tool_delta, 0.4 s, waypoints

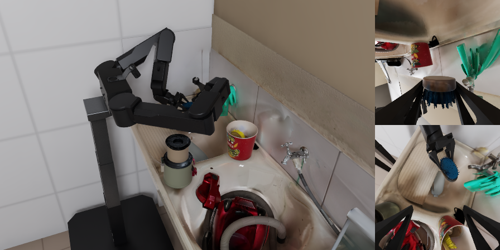R 75 846 1433, -28 83 48, 70 -17 69, 99. L 0 967 1592, 91 34 -23, 30 -14 94, 56. Camera 1393, 0 56 83, 100 0 0

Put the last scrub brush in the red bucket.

R500500500500501499501 L454431475524481509459
